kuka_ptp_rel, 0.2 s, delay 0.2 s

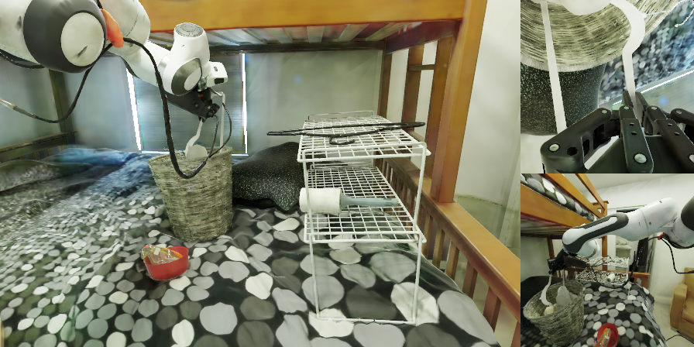R joints 12 43 29 -74 3 153 -2, 724 517 368, 35 59 -72, -53 76 36, 10. Camera 222 -480 511, 57 76 -30, 80 -60 -1

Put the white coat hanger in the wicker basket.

PTP_REL {A1 -0.03, A2 -0.10, A3 -0.03, A4 -0.15, A5 0.13, A6 0.06, A7 -0.09}
GRIP(0.0)
